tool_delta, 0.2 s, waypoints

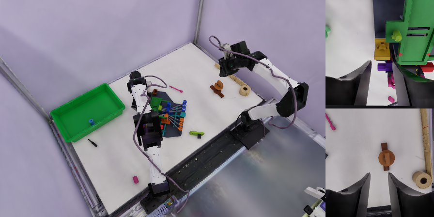R 337 846 805, -31 76 58, 88 -1 48, 32. L -120 938 617, 3 97 25, 98 2 -20, 41. Camera 1055, 0 83 55, 100 0 0

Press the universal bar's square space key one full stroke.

R500500500500500500499 L511516465500505515499
